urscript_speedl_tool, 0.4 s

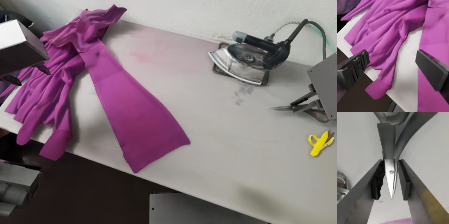R 440 509 241, -21 98 -1, 5 0 -100, 19. L -351 376 262, -16 94 31, 89 0 46, 68. Camera 551, 2 92 39, 100 -2 0

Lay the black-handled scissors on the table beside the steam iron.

speedl(in_tool([-0.212, 0.050, -0.007, 0.00, 0.00, 0.00]), a=5) # right
rq_move(255) # right
speedl(in_tool([0.000, 0.000, 0.000, 0.00, 0.00, 0.00]), a=5) # left
rq_move(75) # left
